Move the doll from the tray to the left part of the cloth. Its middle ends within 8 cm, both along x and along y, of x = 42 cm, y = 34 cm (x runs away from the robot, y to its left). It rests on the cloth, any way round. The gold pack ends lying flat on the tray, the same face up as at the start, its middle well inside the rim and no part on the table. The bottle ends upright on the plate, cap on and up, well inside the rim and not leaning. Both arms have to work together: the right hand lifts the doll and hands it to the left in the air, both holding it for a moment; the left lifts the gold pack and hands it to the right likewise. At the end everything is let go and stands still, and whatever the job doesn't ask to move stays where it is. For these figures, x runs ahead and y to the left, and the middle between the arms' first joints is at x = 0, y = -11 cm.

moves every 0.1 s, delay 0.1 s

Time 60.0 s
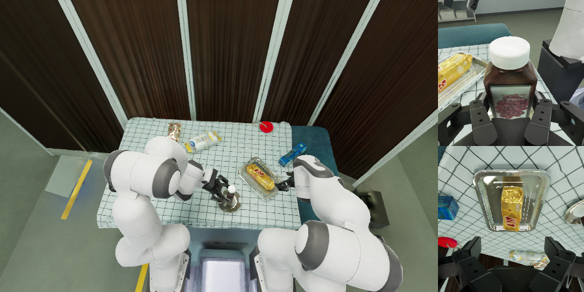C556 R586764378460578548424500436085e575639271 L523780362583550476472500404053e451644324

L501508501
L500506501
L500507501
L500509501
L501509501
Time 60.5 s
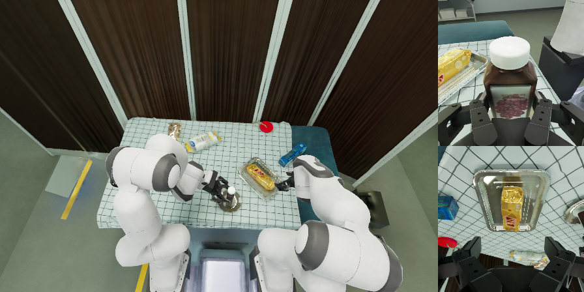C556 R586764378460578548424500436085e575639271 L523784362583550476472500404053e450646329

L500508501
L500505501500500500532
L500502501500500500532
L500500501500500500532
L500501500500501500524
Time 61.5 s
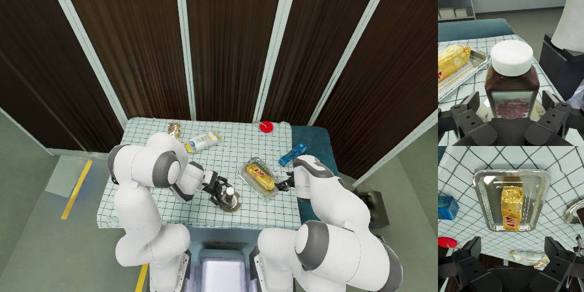C556 R586764378460578548424500436085e575639271 L523786363583550476472500404085e450647332

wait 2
L496498501
L492496502
L483489505
L476484506
L474478506
L477477504
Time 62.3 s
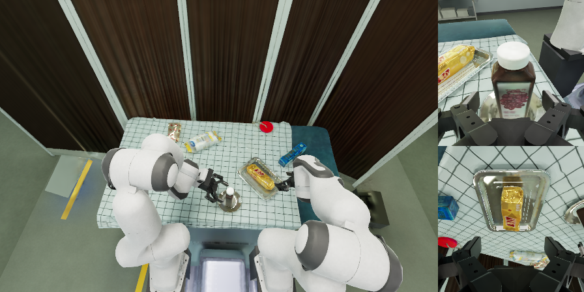C556 R586764378460578548424500436085e575639271 L516782365583550477473500404085e449645327

L481469503
L481462503
L484460502
L488465501
L494478500
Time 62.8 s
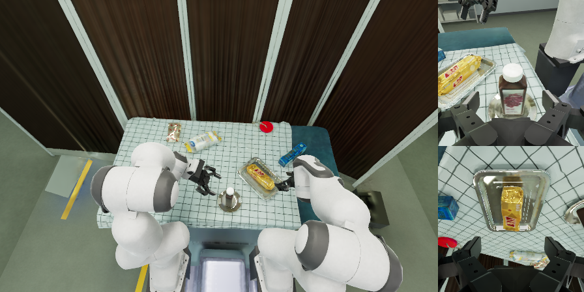C556 R586764378460578548424500436085e575639271 L507765368583550477473501404085e451639310

L495486499
L497494499
L498498499
hold
hold
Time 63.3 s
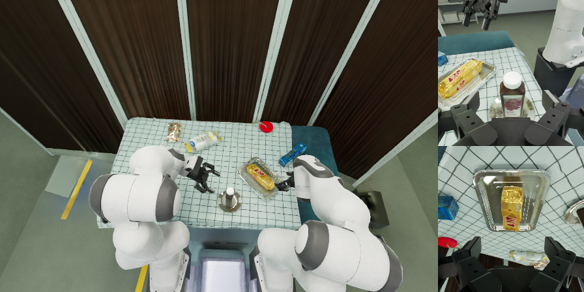C556 R586764378460578548424500436085e575639271 L506759368583550476472500404085e453638304

hold
hold
hold
hold
hold
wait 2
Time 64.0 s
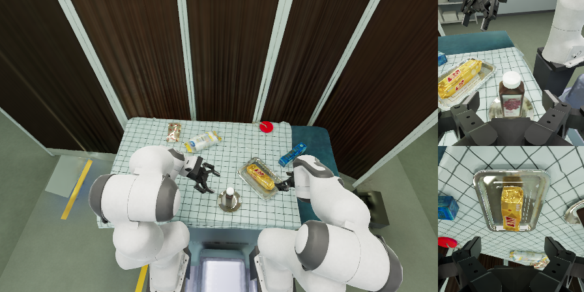C556 R586764378460578548424500436085e575639271 L505760368583550476472500404085e453638304

hold
hold
hold
hold
hold
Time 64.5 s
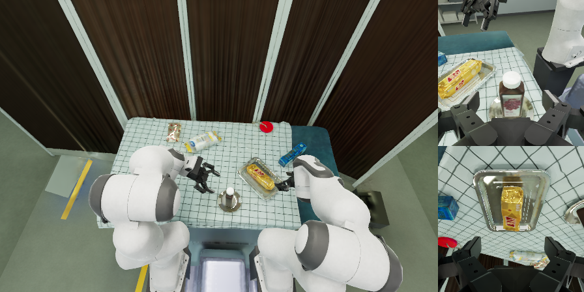C556 R586764378460578548424500436085e575639271 L505759368583550476472500404085e453638304

done
